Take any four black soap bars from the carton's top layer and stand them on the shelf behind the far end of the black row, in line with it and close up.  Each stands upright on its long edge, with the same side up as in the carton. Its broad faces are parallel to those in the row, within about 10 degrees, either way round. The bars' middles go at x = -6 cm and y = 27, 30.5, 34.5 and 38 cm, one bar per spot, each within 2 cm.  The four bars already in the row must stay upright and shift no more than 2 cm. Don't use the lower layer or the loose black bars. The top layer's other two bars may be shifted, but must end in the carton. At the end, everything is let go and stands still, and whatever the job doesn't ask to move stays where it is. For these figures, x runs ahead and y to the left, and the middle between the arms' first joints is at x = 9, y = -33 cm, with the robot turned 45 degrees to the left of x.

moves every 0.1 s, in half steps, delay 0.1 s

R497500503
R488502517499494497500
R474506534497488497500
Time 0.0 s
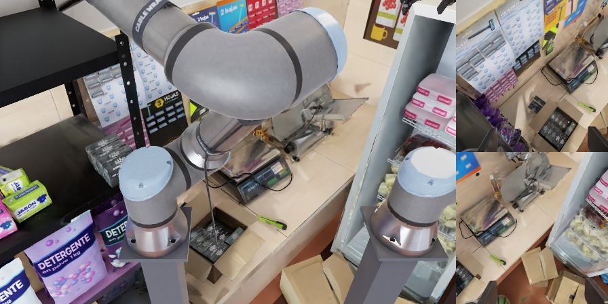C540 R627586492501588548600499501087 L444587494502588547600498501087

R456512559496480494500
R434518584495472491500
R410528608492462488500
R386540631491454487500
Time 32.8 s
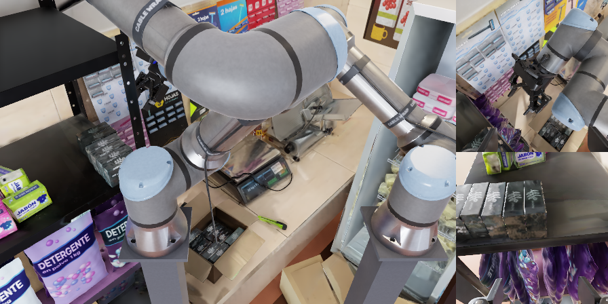C540 R428672512448567448434507575077 L444587494502588547600498501087

R551810484517516457500
R546750486513514466500
R583840476521520453500
R571766479516516464500
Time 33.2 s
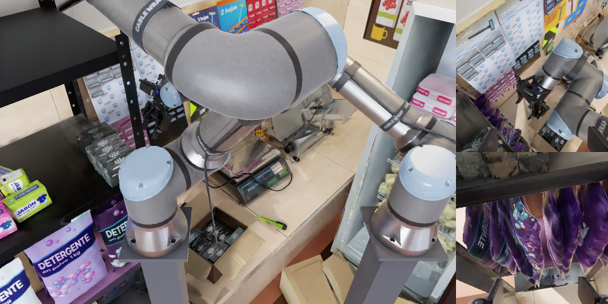C540 R433702511456577454440512579077 L444587494502588547600498501087

R556700483514512473500
R593760474521516463500
R575702479517512472500
R629786466525520459500
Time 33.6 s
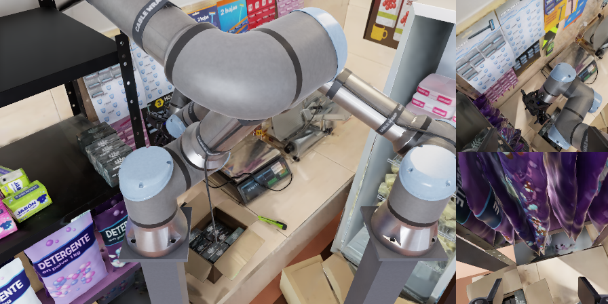C540 R441732509465586463447514584077 L444587494502588547600498501087

R607726471519516467500
R655776462528522458500
R625710471523518469500
R666738463531522461500
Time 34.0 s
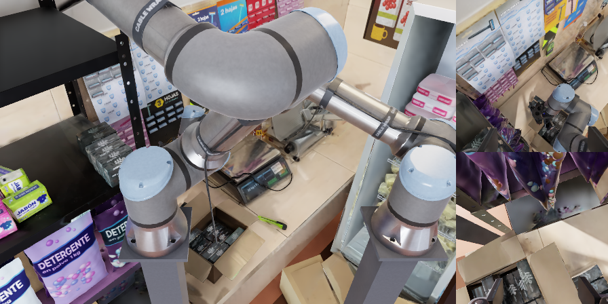C540 R455762506477594474456514589077 L444587494502588547600498501087

R629678470524516471500
R660692467530518467500
R676686465532518468500
R642644472524514476500
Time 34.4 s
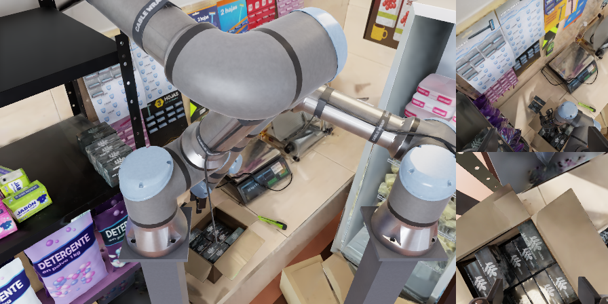C540 R473787502488598486465509593077 L444587494502588547600498501087

R639628475523514478500
R608594479518510484500
R577564484512508488500
R549540489508504493500
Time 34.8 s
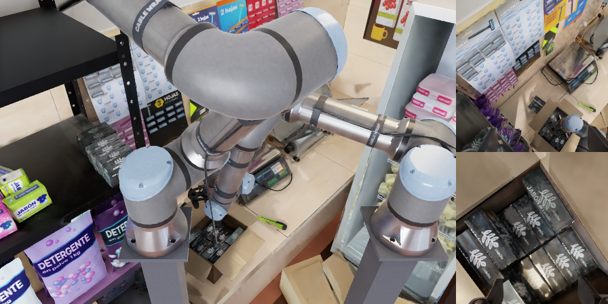C540 R489802500497600497471502596077 L444587494502588547600498501087

R527524493504502495500
R514514493
R509508495
R504506495
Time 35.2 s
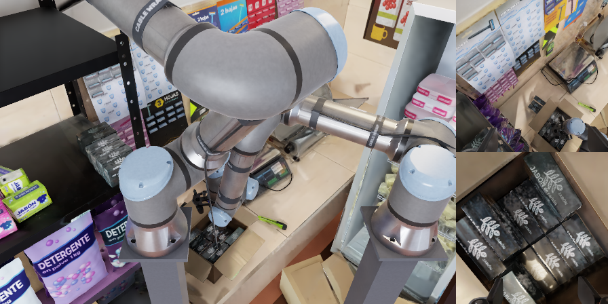C540 R494806499500600500472500596077 L444587494502588547600498501087

R503504497
R501504498
hold
hold
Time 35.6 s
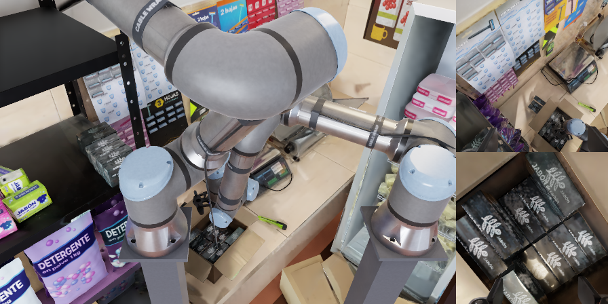C540 R494806498500600500472500596077 L444587494502588547600498501087

hold
hold
hold
hold
hold
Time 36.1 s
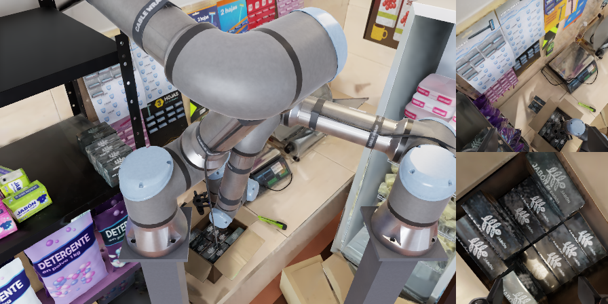C540 R494806498500600500472500596077 L444587494502588547600498501087

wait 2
R501510498500500500460
R502520496500500500460
R501530494500500500460
R502536490
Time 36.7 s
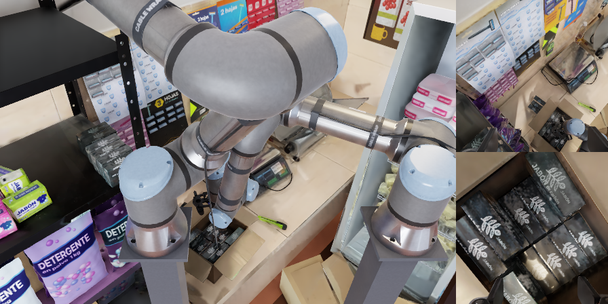C540 R494807498500600500472500596069 L444587494502588547600498501087

R500540489500500500460
R500542489500500500460
R502542490500500500463
R502544490500500500463
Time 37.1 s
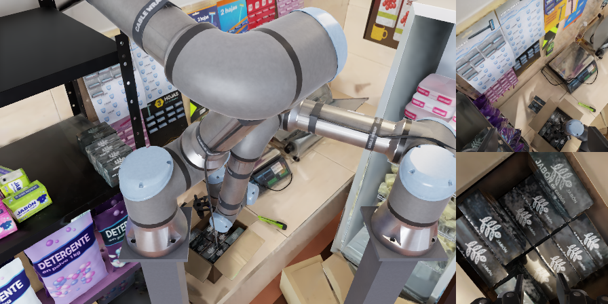C540 R494812497500600500472500596030 L444587494502588547600498501087

R502544490500500500477
R500544489500500500491
R501544487
R501542487
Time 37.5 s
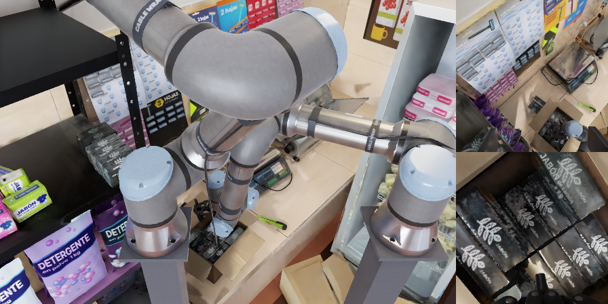C540 R494817496500600500472501596000 L444587494502588547600498501087

R502542486
R505542485
R505542485
R506542483
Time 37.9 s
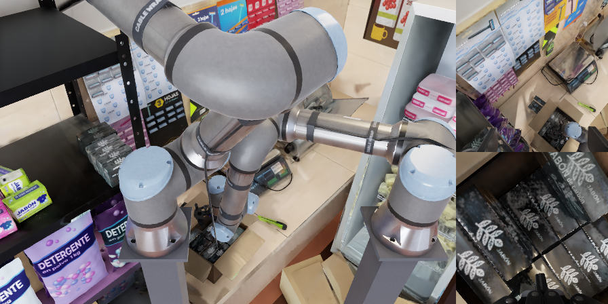C540 R495822495500600500472501596000 L444587494502588547600498501087

R507532484
R509522484
R511512485
R513506486
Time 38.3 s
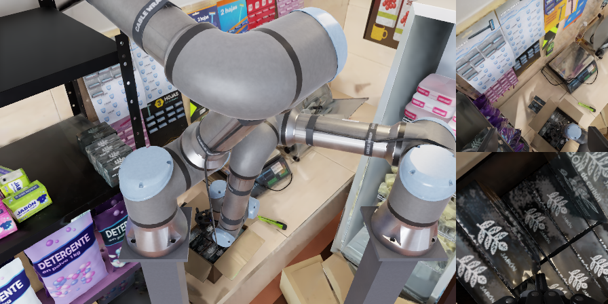C540 R495826493500600500472500596000 L444587494502588547600498501087

R514504489
R513502491
R513502495
R513502501
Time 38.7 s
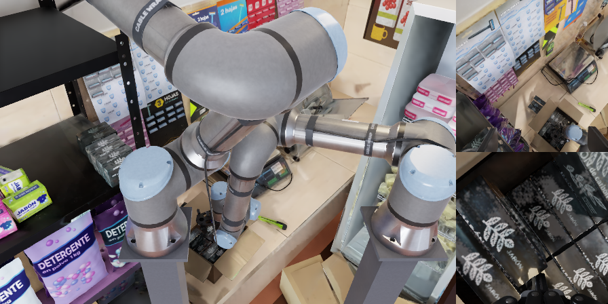C540 R497826492500600500472500596000 L444587494502588547600498501087

R513500506
R514500508
R513500510500504500500
R512500508500508500500
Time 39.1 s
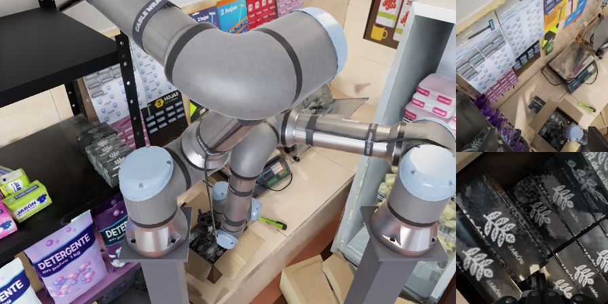C540 R498826492500600500472500596000 L444587494502588547600498501087

R510500502500518500500
R511500496500528500500
R509500491500532500500
R508500488500534500500
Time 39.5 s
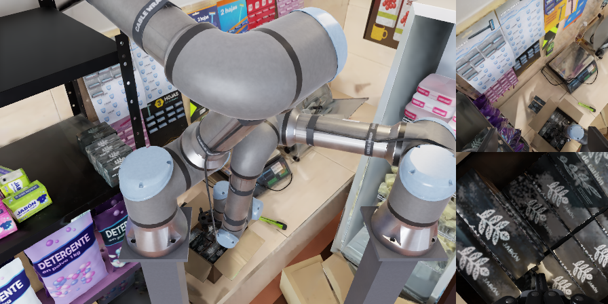C540 R499826493500600500480500598000 L444587494502588547600498501087

R504502486500536500500
R500502485500538500500
R498502484499538497500
R498502484499536497500
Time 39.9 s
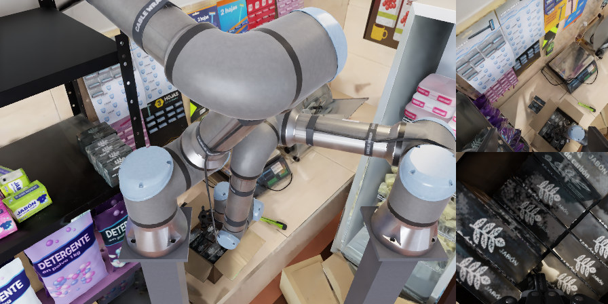C540 R499826491499600500493500600000 L444587494502588547600498501087

R502502486499532497500
R508500488500526500500
R514500489500520500500
R518498488500516500500
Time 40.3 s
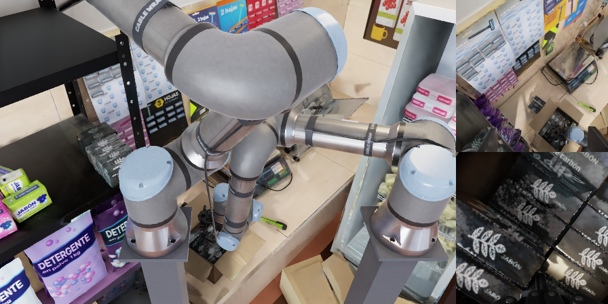C540 R499826490500600500507500600000 L444587494502588547600498501087

R522500486500510500500
R520498485500506500500
R519498482
R519498482
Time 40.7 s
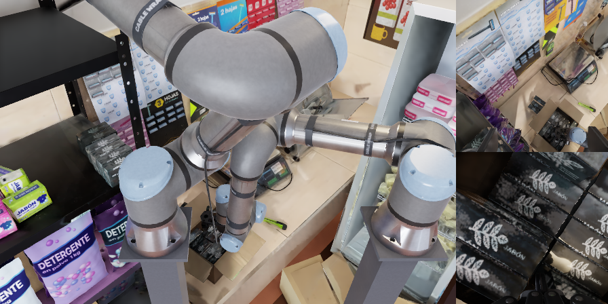C540 R502827488500600499512501599000 L444587494502588547600498501087

R511498481
R503496479
R489496491
R480496500
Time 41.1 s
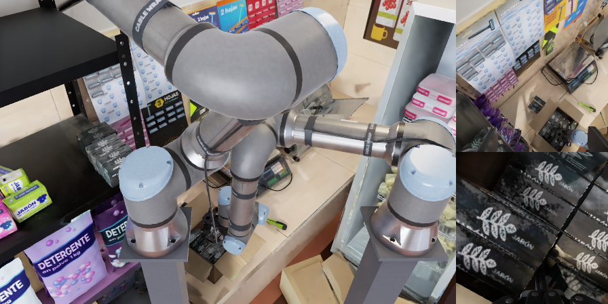C540 R503827486500600499512500599000 L444587494502588547600498501087

R472496509
R465494515
R461494518
R463494519
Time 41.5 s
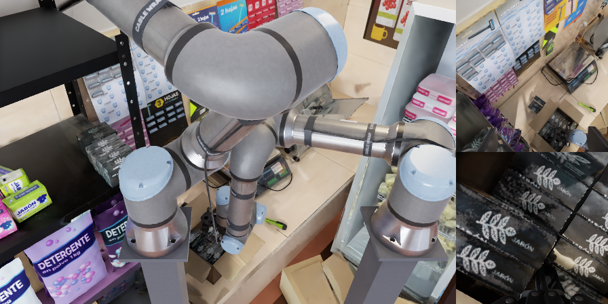C540 R501827486501600499512500599000 L444587494502588547600498501087

R472494518
R482492516
R492474514
R500454511
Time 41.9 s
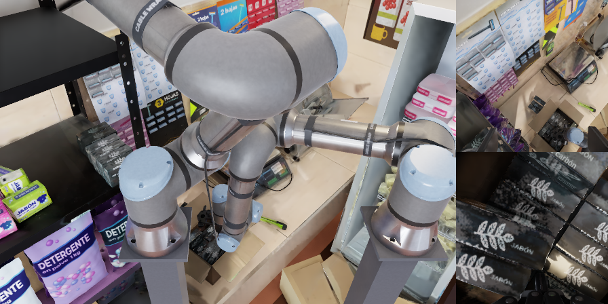C540 R498826488500600499512501599000 L444587494502588547600498501087

R491426511
R482406510
R481422509
R484442506
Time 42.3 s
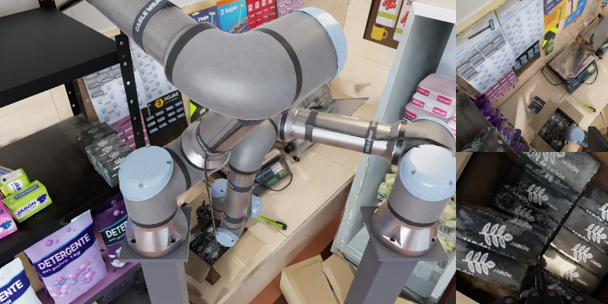C540 R496817490500600499512501599000 L444587494502588547600498501087

R490466502
R495482502
R496490500
R498494499
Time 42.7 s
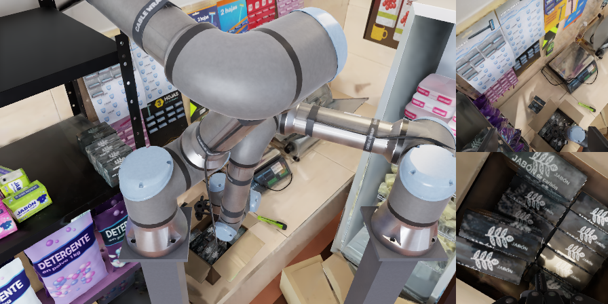C540 R495814490500600499512501599000 L444587494502588547600498501087

hold
hold
hold
hold
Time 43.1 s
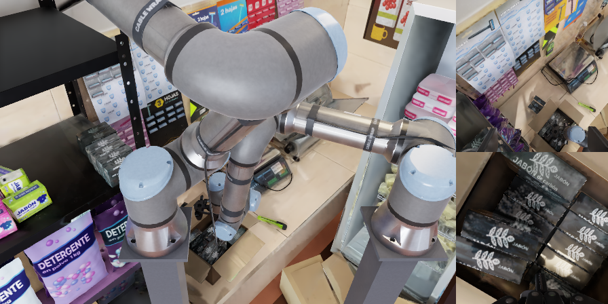C540 R495813490500600499512501599000 L444587494502588547600498501087

hold
R499502502500454500540
R499502502500410500540
R500502500500366500540
R500502500500340500540
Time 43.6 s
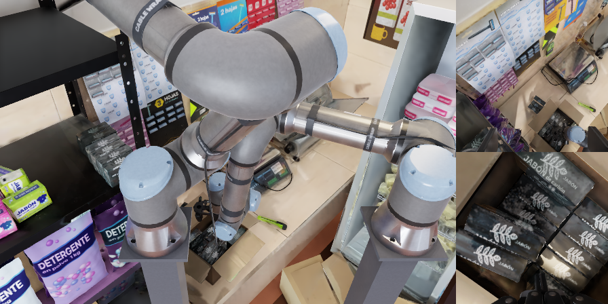C540 R495813490500600499496501600008 L444587494502588547600498501087

R502502501500324500540
R502502501500318500540
R497510497496358505540
R493518492492400507540
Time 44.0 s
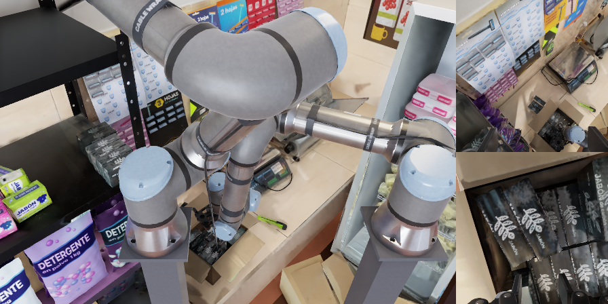C540 R495813490500600500429500570054 L444587494502588547600498501087

R488526488486438511533
R489534486482468512519
R488536484480484511508
R486538483479494513507
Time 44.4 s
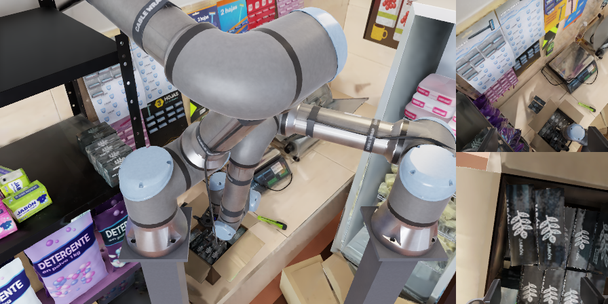C540 R493815489496600493413500550087 L444587494502588547600498501087

R486538483480498511500
R488538484480498511500
R491530487486500507500
R494530489489500506500
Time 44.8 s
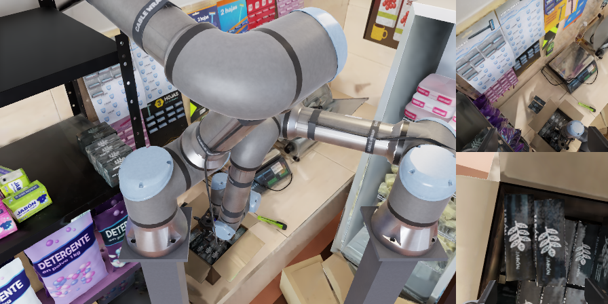C540 R491819487492599485413500548087 L444587494502588547600498501087

R497530492492500503500
R499528493
R499528493
R499526493
